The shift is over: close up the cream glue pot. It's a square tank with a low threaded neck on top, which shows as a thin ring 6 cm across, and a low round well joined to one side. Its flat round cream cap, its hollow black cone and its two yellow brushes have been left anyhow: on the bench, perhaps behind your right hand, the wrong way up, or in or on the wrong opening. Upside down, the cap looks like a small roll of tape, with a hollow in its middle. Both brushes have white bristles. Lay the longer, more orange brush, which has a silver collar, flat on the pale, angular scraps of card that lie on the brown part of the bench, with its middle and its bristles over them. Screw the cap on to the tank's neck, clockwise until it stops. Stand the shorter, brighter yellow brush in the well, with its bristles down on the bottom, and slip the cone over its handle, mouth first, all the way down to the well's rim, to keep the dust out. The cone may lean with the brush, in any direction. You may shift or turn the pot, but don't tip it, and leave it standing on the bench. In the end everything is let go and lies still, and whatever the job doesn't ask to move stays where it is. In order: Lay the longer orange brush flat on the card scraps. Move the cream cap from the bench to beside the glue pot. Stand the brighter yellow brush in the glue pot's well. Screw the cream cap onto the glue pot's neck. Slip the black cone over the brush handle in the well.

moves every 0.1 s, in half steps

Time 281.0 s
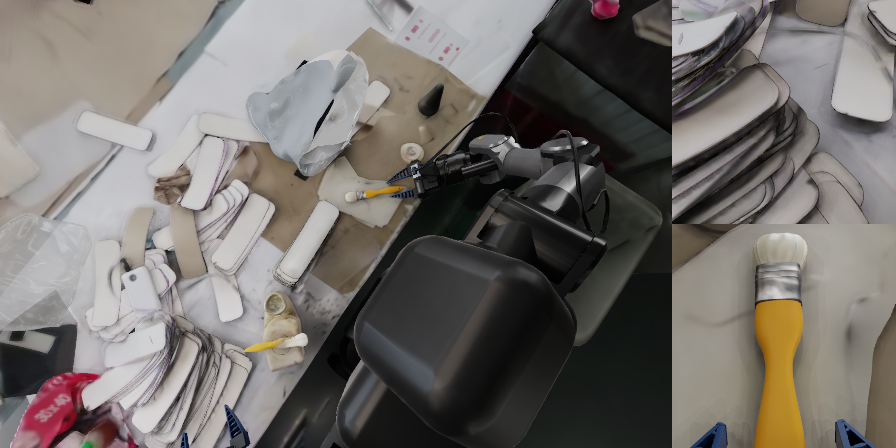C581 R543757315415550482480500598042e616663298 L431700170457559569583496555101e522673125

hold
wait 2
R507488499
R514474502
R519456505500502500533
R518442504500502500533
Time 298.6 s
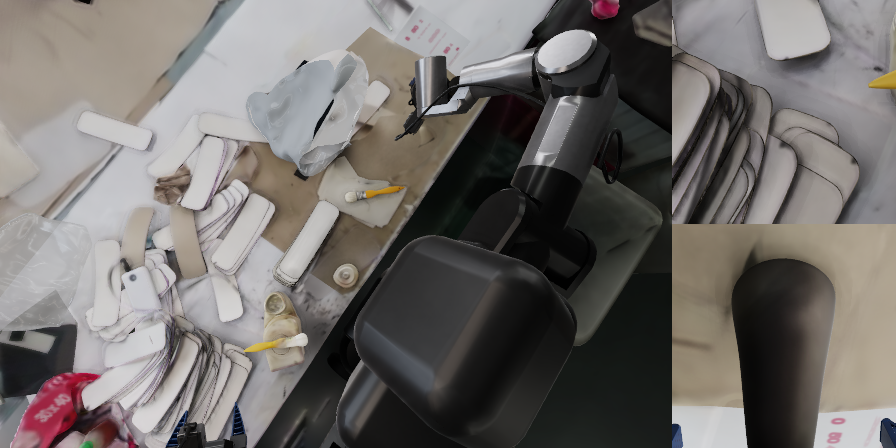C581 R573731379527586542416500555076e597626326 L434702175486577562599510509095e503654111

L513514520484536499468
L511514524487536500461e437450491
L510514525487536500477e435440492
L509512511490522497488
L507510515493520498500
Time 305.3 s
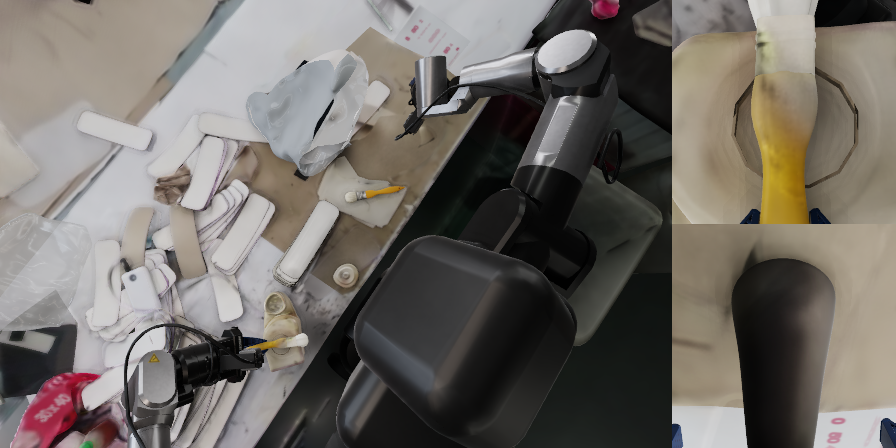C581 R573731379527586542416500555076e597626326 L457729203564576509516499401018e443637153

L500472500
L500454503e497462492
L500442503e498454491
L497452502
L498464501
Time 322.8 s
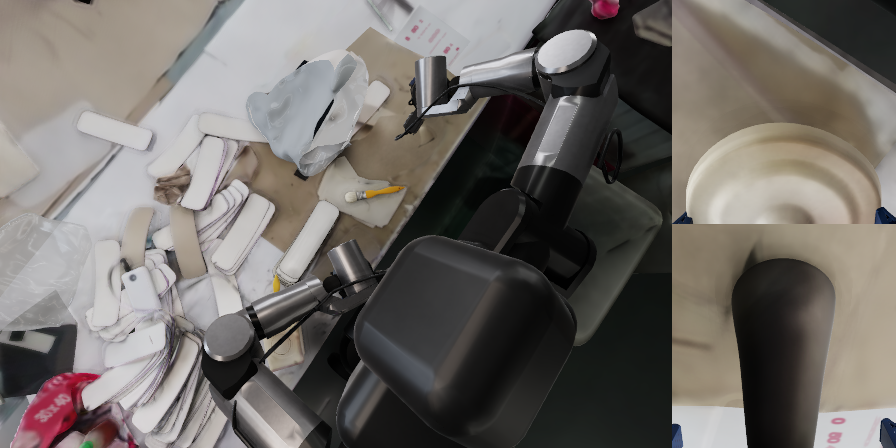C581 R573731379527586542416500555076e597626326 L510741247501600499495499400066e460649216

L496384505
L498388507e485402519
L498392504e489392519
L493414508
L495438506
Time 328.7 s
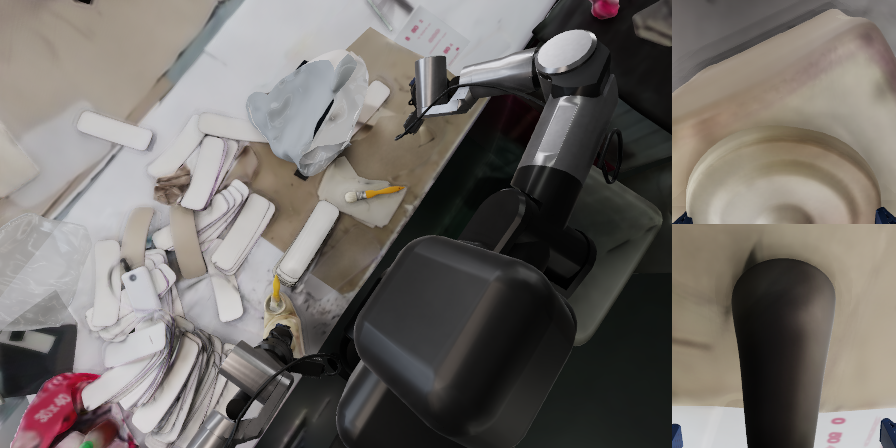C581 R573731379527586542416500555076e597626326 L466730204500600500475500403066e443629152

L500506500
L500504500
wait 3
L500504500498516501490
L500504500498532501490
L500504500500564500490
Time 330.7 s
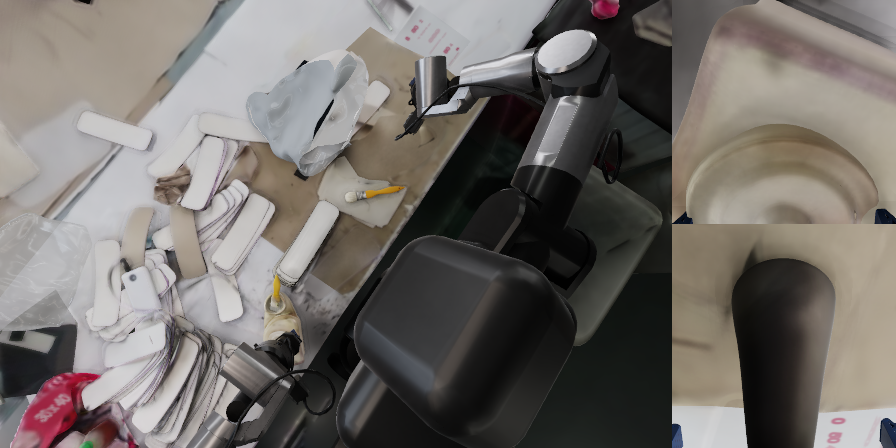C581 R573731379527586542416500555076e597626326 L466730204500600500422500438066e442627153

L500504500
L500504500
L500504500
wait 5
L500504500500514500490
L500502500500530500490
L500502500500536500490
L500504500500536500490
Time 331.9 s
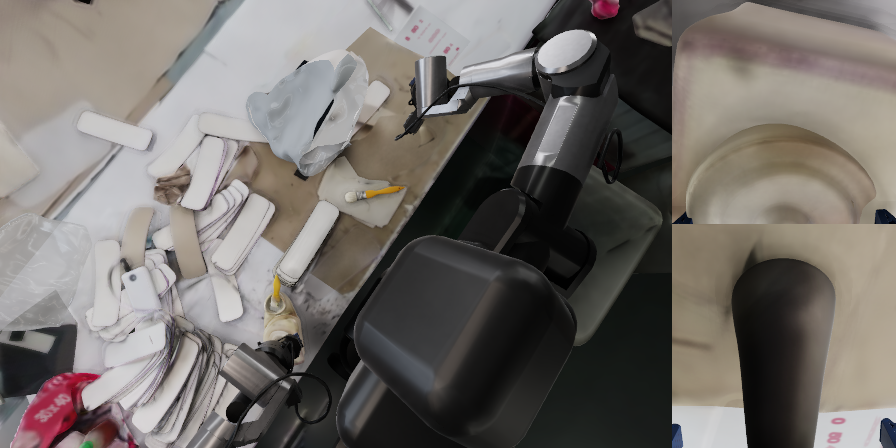C581 R573731379527586542416500555076e597626326 L467730204500600500412500453066e442626153

L500504500500536500490
L500504500500536500490
L500502500499536498490
L500502500499536498490
L500504500500534500490
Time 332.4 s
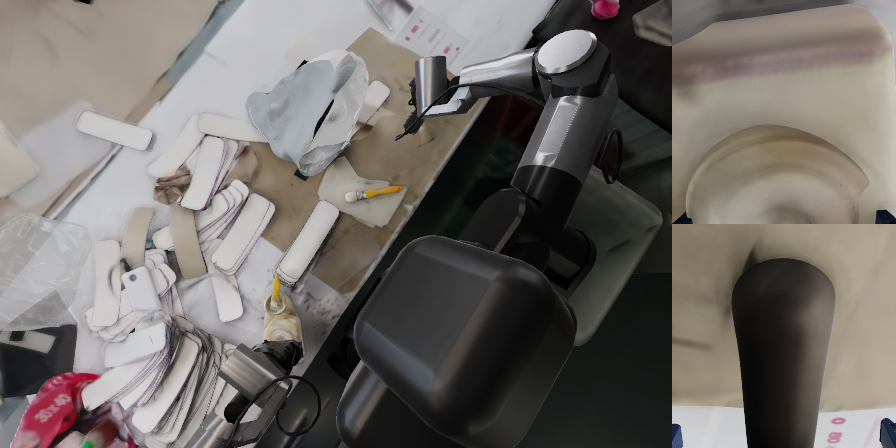C581 R573731379527586542416500555076e597626326 L467730204500600500401500489066e442625153

L500504500500534500490
L500502500500536500490
L499502498500536500490e502506493
L499504498500536500490e503508490
L500504500500534500490
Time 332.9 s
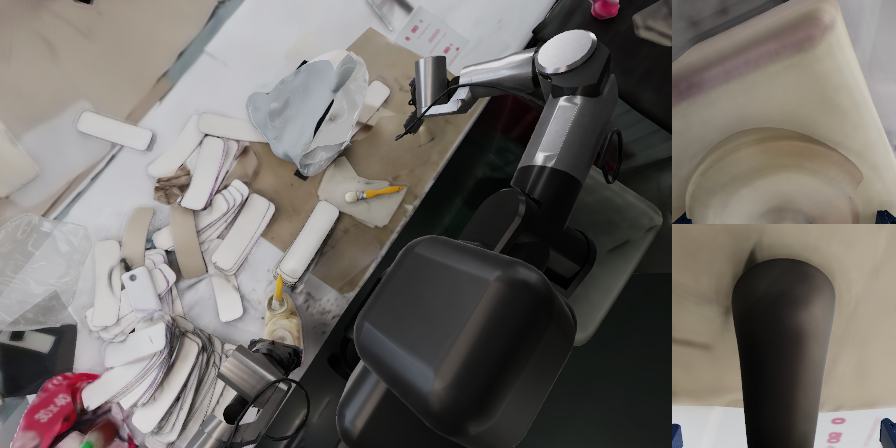C581 R573731379527586542416500555076e597626326 L467730204499600500403499523066e442625153

L499502498500520500490
L498502497
L498504497
L498504497
L498502497
L498502497
L498504497
L498504497
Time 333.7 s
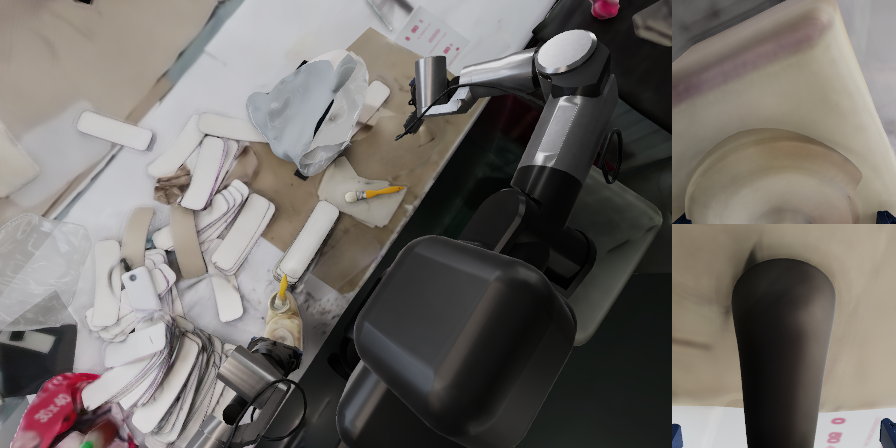C581 R573731379527586542416500555076e597626326 L467730204500600501404499528066e442624152

L498502497497500500524
L498502497497500500524
L499502498498498501518
hold
hold
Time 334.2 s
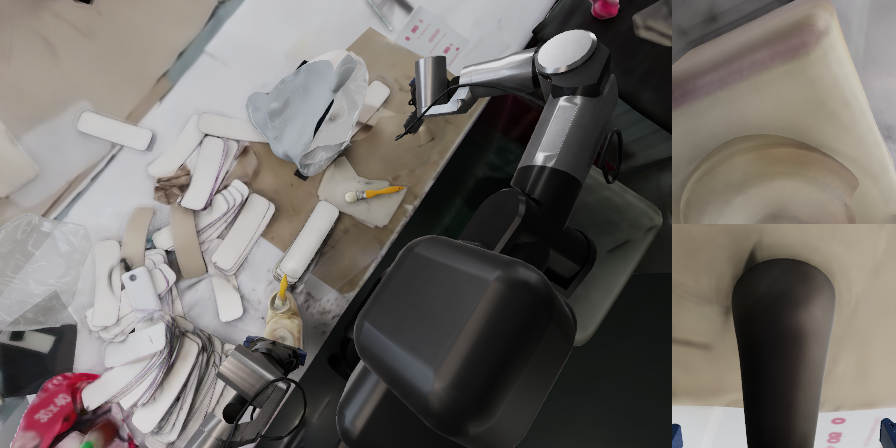C581 R573731379527586542416500555076e597626326 L466731204499600500404499527089e442624153

hold
hold
L502482499
L502464499
L482440504
L469426506
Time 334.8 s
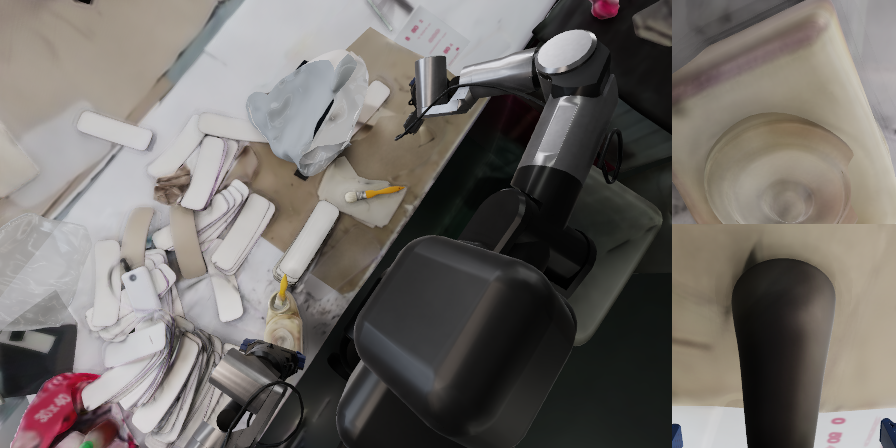C581 R573731379527586542416500555076e597626326 L466722203501600499404501528089e444619150

L456412512
L451406513
L446410512
L446418512
L455440510
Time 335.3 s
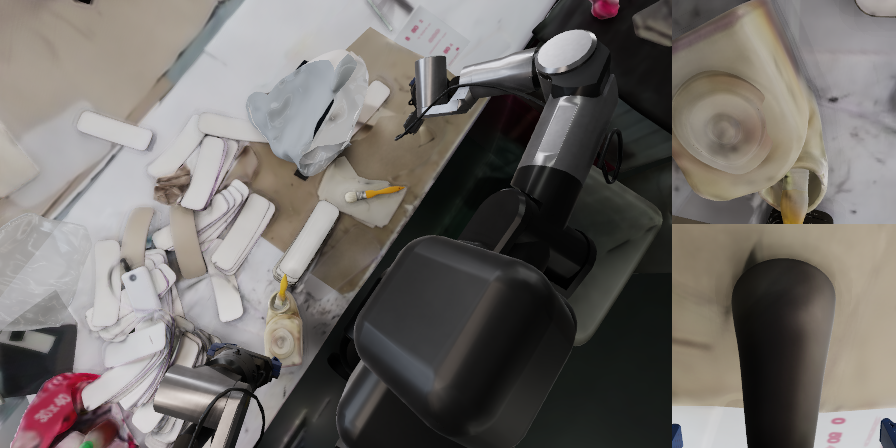C581 R573731379527586542416500555076e597626326 L455702205500600499404501528089e449607144

L462460510
L478482504
L490492503
hold
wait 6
R506512508
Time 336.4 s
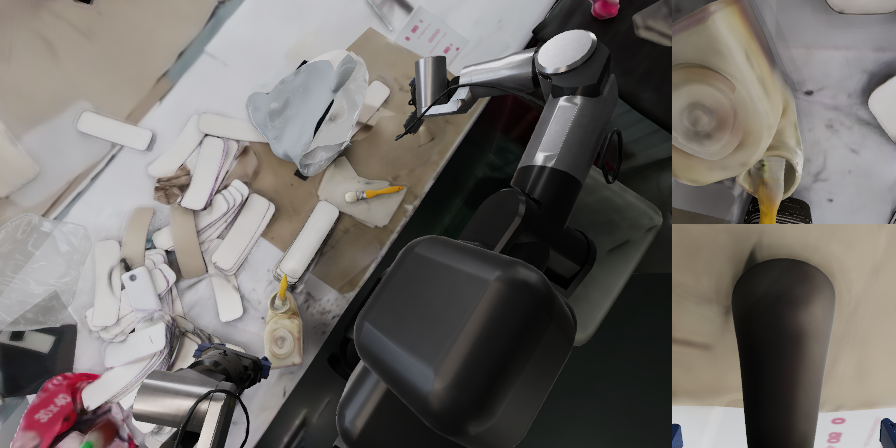C581 R573732379527587542416500555076e597627326 L451698206499600500404500527089e450605143

R511526514501500502500
R520544525504500502500
R525556529506500501500
R523550523
R517540515
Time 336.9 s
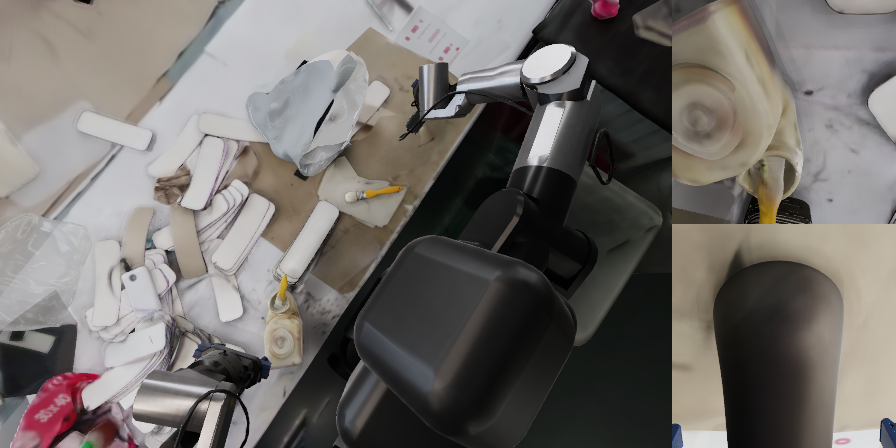C581 R577742385526586545416497555076e595634326 L451698206499600500404499527089e450605143

R511526514
R510520510
R506516508
R505512506
R502506503500500500460
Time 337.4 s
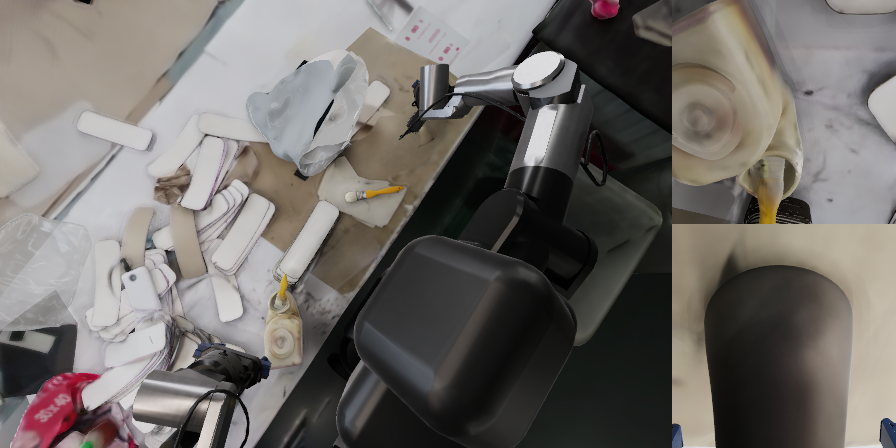C581 R579746387526586545416497555076e594638326 L451698206499600500404499527089e450605143

R503502500501500502460
R502502499500500500468
R502500499500500500483
R502500499500500500484
R500500500500500500484
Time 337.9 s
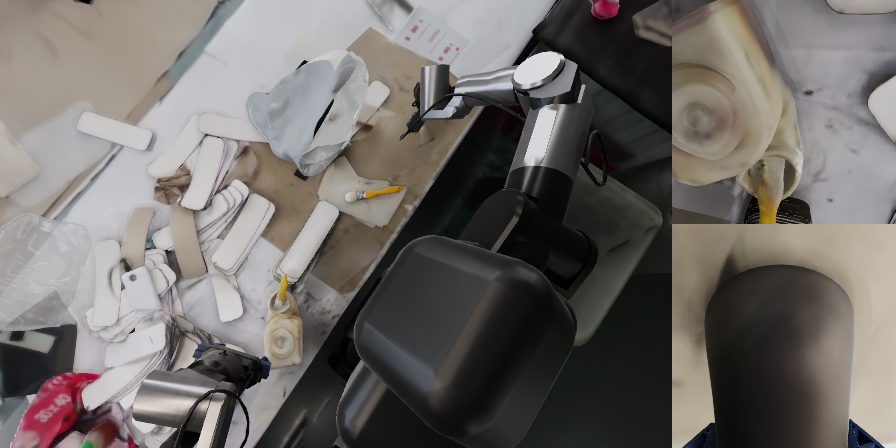C581 R579747387526585545416496555048e594638326 L451698206499600500404499527089e450605143

R500486500
R500472500
R501452502
R500442503
R498448504
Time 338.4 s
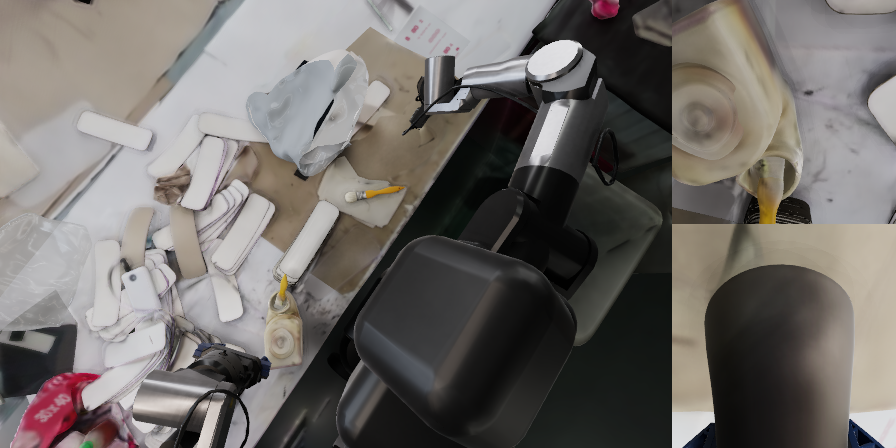C581 R580738387526586545416497555048e596631326 L451698206499600500404499527089e450605143

R495460504
R497478502
R495490504
R497498502
R497498502
hold
R496498501
hold
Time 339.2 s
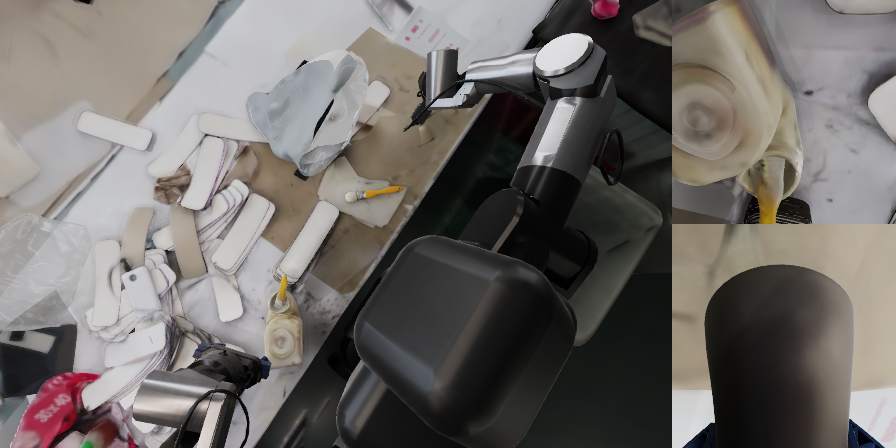C581 R579734387526585545416497555048e597628326 L451698206499600500404499527089e450605143

hold
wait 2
R488496484494494502490
R475494468488490507490
R464488457486486508490
R461486450488486507490
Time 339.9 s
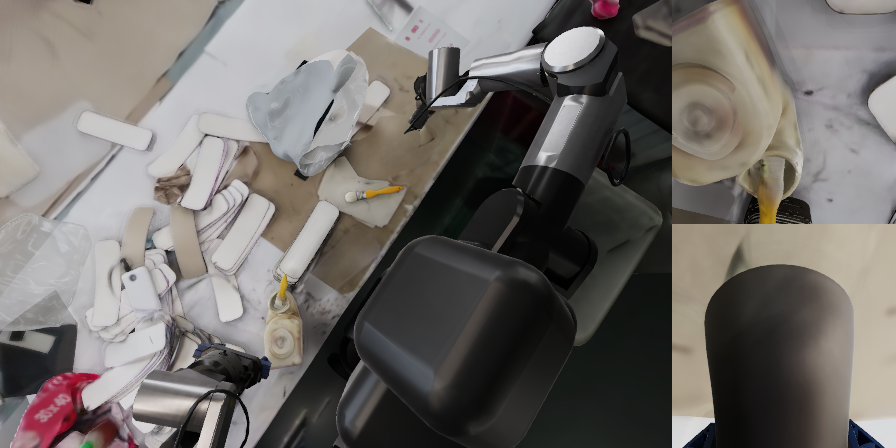C581 R573732380519590540413497549048e598623326 L451698206499600500404499527089e450605143

R461490450489488506490
R459490448491490505490
R457488445491490505490
R454486444491488507490
R474490470495494504490
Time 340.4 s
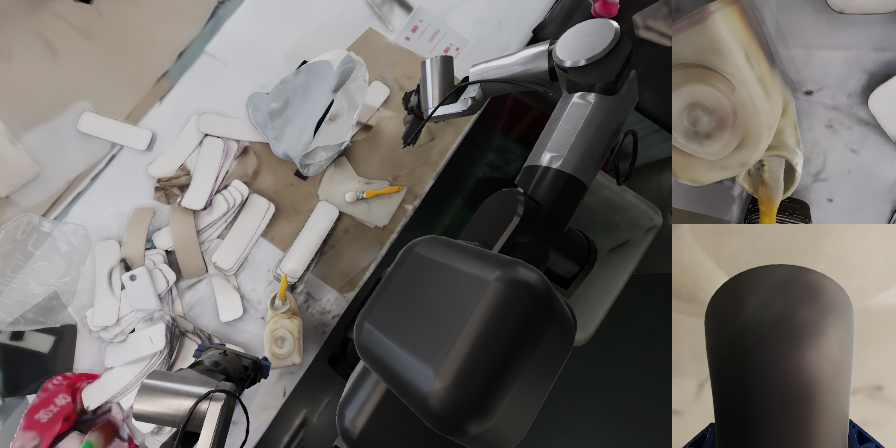C581 R563730367511594533409496540048e599619325 L451698206499600500404499527089e450605143

R473492468495496504490
R462490454494492505490
R451488444492490506490
R454488444494492505490
R451488444495492506490
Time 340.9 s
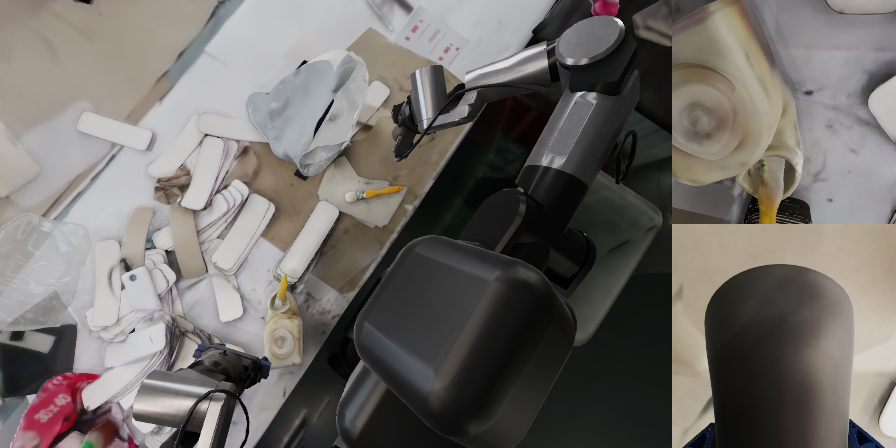C581 R553727355505596528407495535048e599618325 L451698206499600500404499527089e450605143

R450488443495490506490
R471492467497494502490
R470494468497494502490
R462492454495494504490
R449488441493492508490
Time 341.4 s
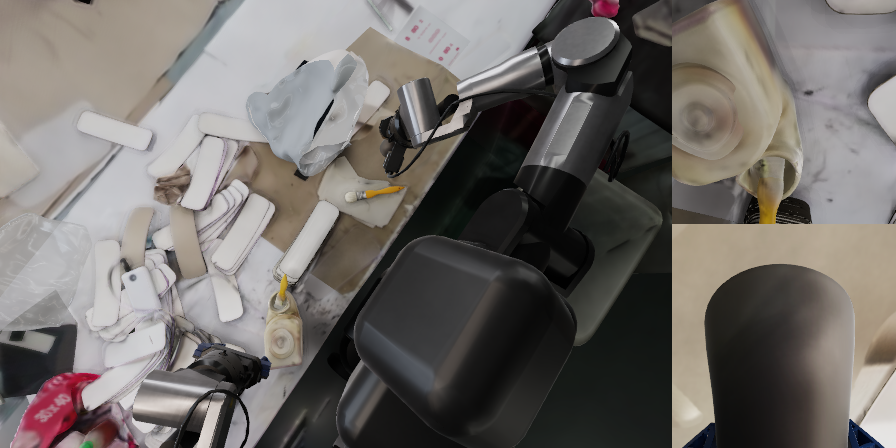C581 R544725343501597525405493530048e597620326 L451698206499600500404499527089e450605143

R469492466496494505490
R471494467497494502490
R463492453495494504490
R449488441495492506490
R450488443495492506490
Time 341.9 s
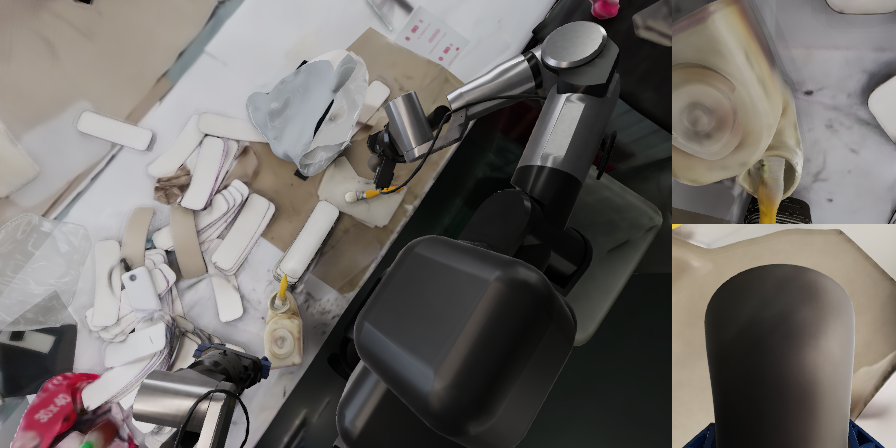C581 R536723333497598521404491526048e594623327 L451698206499600500404499527089e450605143

R449488444495492506490
R450488443495492506490
R450490443495492506490
R450490443495492506490
R450488443495490506490
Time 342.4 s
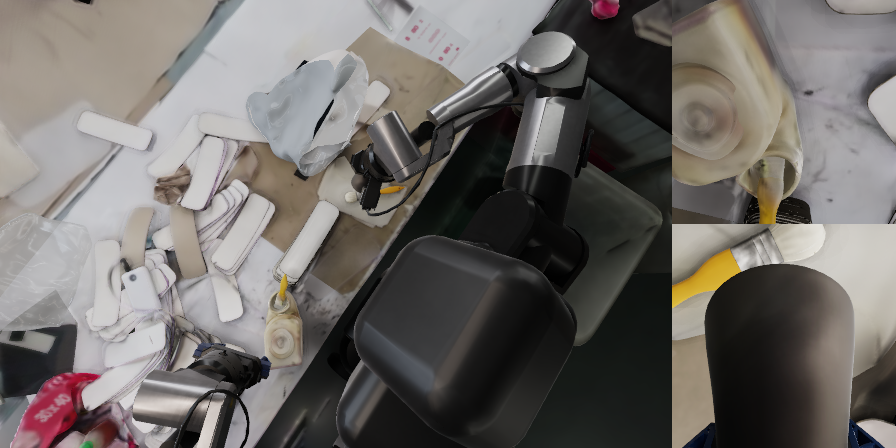C581 R523720317490598516403487520048e587631329 L451698206499600500404499527089e450605143

R467492465498494504490
R469494466498496504490e467504506
R460492455495494504490e455504507
R450488443495490506490
R470492465498494504490
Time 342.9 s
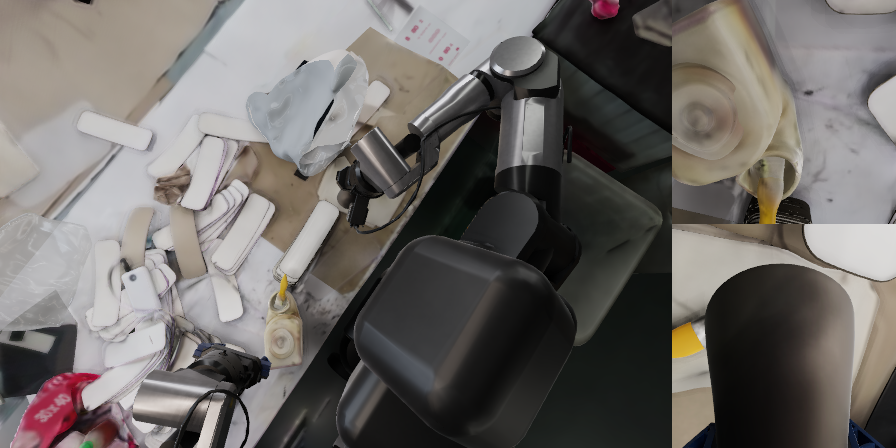C581 R513718306486598512402484515048e577635330 L451698206499600500404499527089e450605143

R472494464498494504490
R462494454496494505490e450500501
R450492440495490506490e437498501
R451490444496490505490
R453490443495492506490
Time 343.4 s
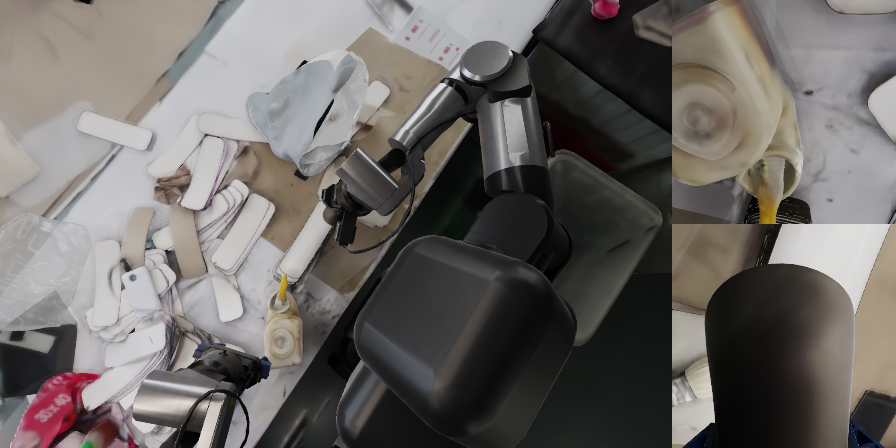C581 R503716294481598508403480510048e565637330 L451698206499600500404499527089e450605143

R453492443495492506490
R471494467498494504490e458480498
R470494465498494504490e455472497
R462492458498492504490
R452492441495490506490
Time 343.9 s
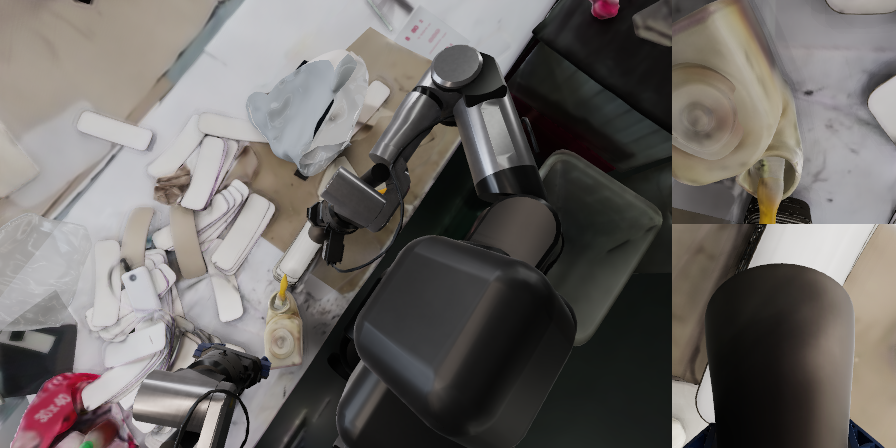C581 R495714283477597504403477505048e554636328 L451698206499600500404499527089e450605143

R473496465496496505490
R471496467496494505490e463478491
R462496454495492506490e451474485
R453492446497490510490
R471496467499494506490
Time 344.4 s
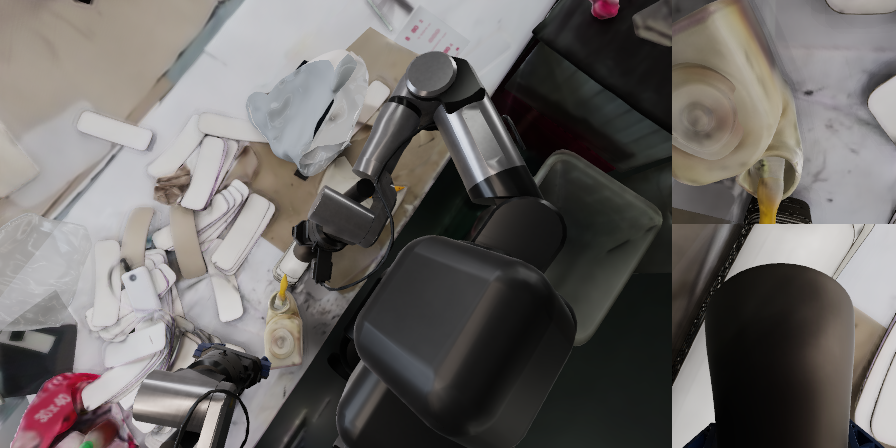C581 R485713271471596498404471500048e542635324 L451698206499600500404499527089e450605143

R477498470498494504490
R473498468496494505490e470486488
R470498465496492505490e469484486
R476498476499494506490
R483500478498496504490
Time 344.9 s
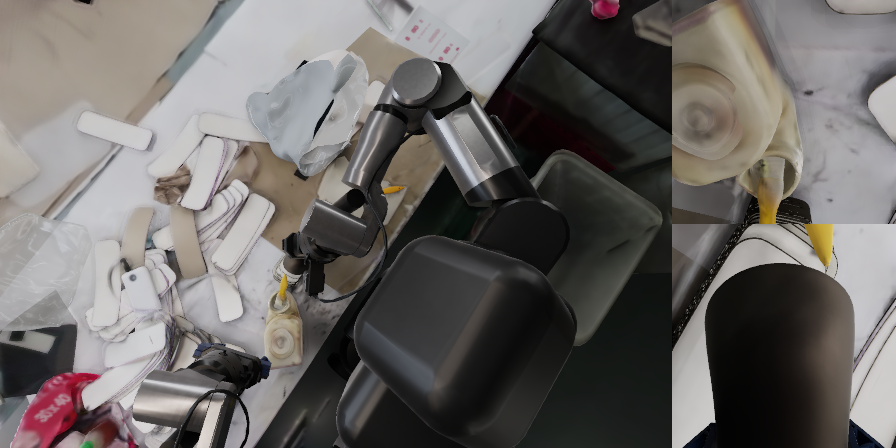C581 R479712264467594494406467496047e536634321 L451698206499600500404499527089e450605143

R489500486
R489500489500496503490
R490500487e489486496
R491500489497498502490e489484496
R492498493
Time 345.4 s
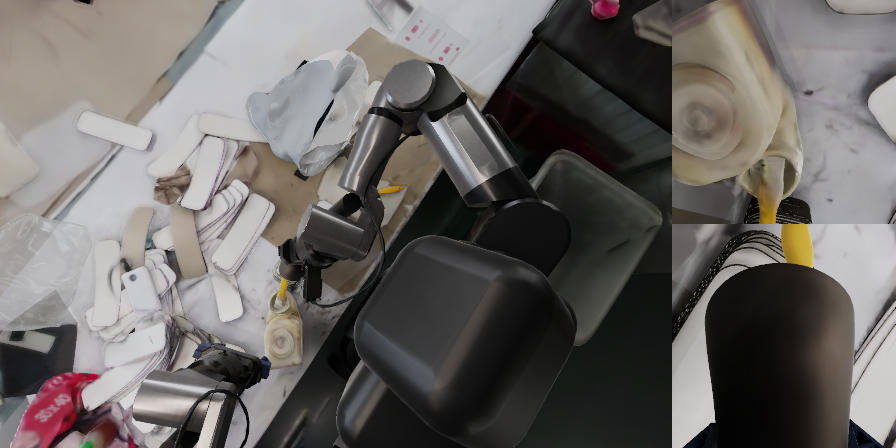C581 R476712260465593492407465494047e534633320 L451698206499600500404499527089e450605143

R494500495500498503490
R494500492
R494502492
R494502492
R496500495
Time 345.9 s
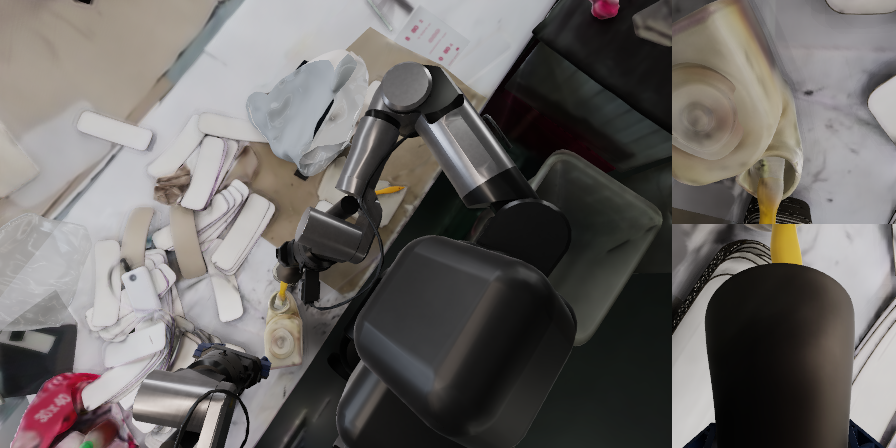C581 R475712259464593491407464493047e532633319 L451698206499600500404499527089e450605143

hold
hold
hold
R495516494
R492530486498498501490
R493538478
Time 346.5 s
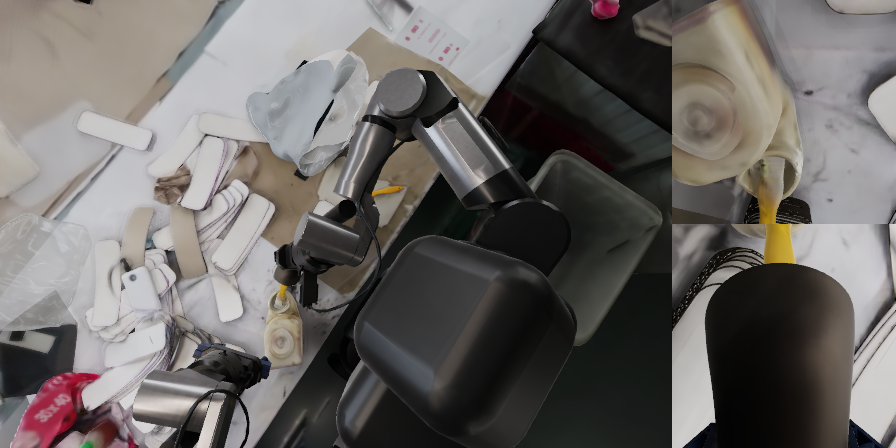C581 R473715257463593491407463493047e531635317 L451698206499600500404499527089e450605143

R492540473
R491540469
R491540469
R489538470
R489538470
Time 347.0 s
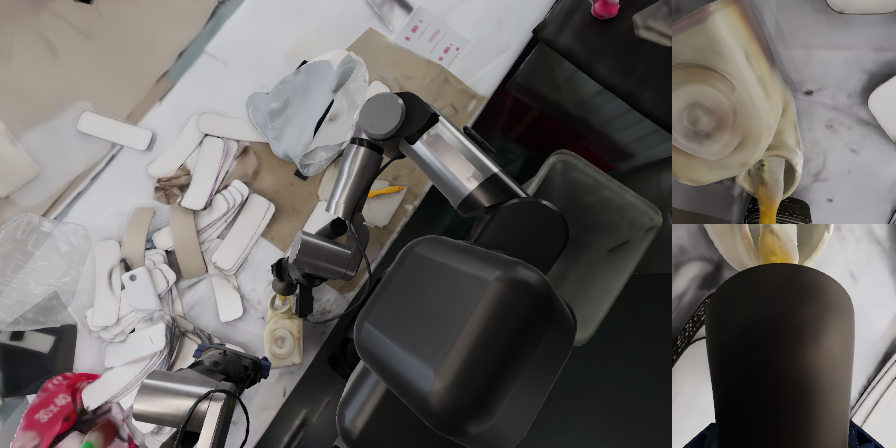C581 R470724250463593491407463493047e526642311 L451698206499600500404499527089e450605143

R489540470
R492538471
R496524482
R498520484
R495522484
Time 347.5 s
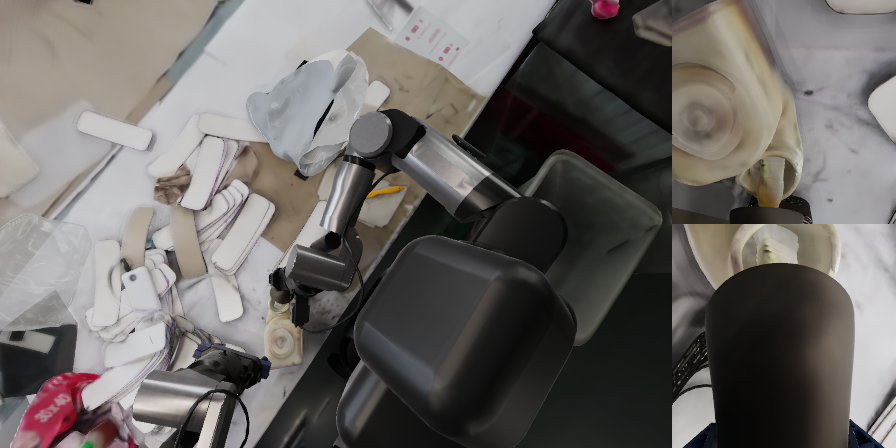C581 R468730245463593491407463493047e523647306 L451698206499600500404499527089e450605143

R496524482
R497518487
R499516488
R500514490
R501514492
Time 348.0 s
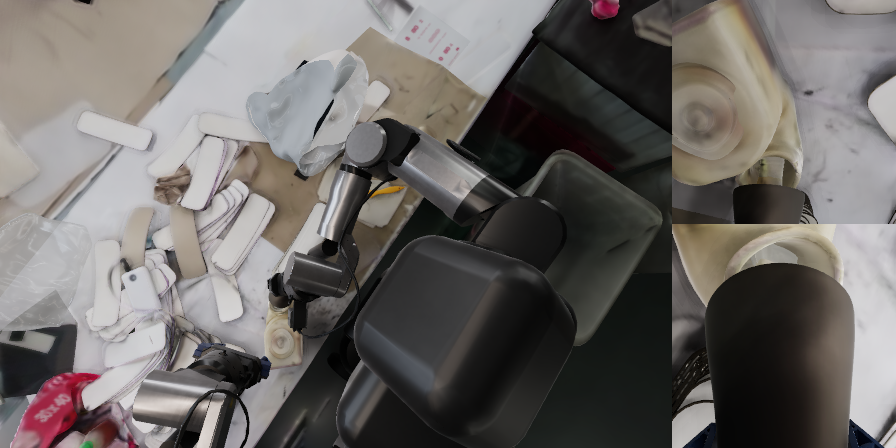C581 R466734242463593491407463493047e521650303 L451698206499600500404499527089e450605143

R501512492
R501512492
R501512492
R502512493
R504510495
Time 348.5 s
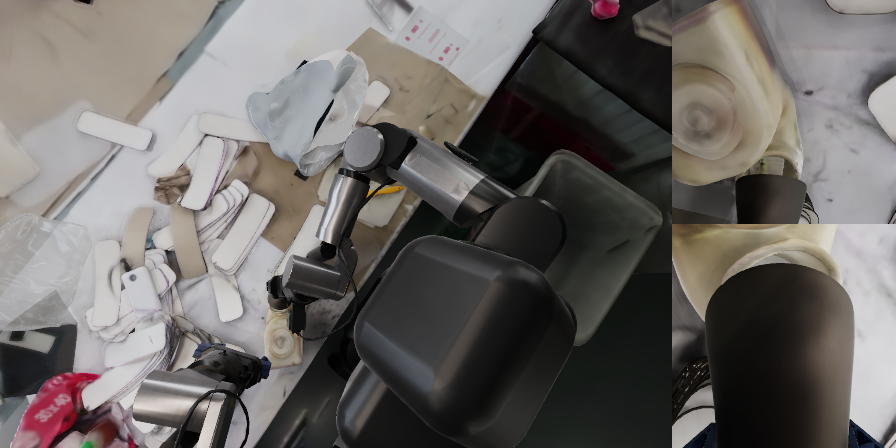C581 R465735241463593491408463493047e520651301 L451698206499600500404499527089e450605143

R506508498
R506508498
R506508498
R506508498
R506508498
R506508498
R506508498
R506508498499500498524
R506508498499500498524
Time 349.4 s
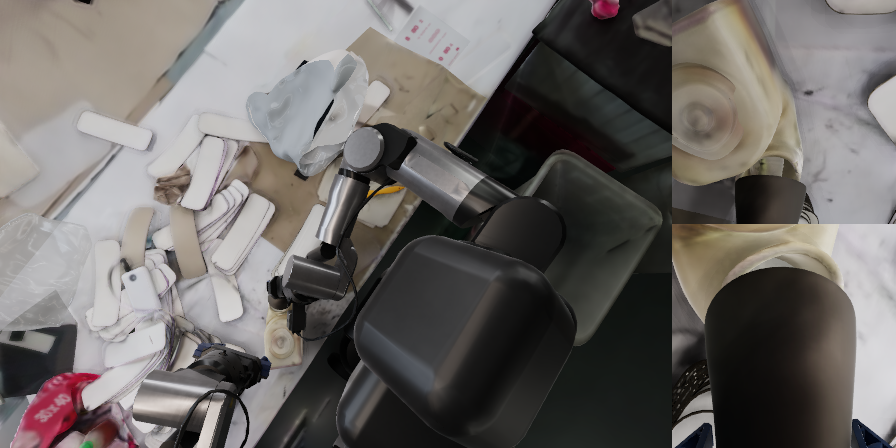C581 R466736240463593491407463493060e520651301 L451698206499600500404499527089e450605143

R506506498500500497517
R503502498
R503502500
hold
hold
